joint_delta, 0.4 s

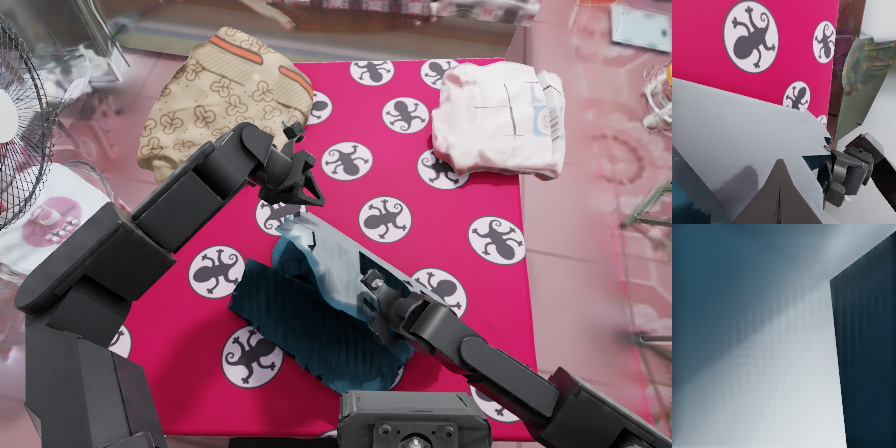R joints -14 27 54 -112 -25 -6 50, 331 1 65, 47 58 -67, 79 -61 2, 0. L joints 56 -33 -56 87 106 30 -73, 470 89 193, -12 -69 -72, -13 -70 70, 0. Camera 85 44 849, 46 2 -89, 3 -100 -1

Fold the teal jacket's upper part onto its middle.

R508507495467501479525500 L490461487561533525549500
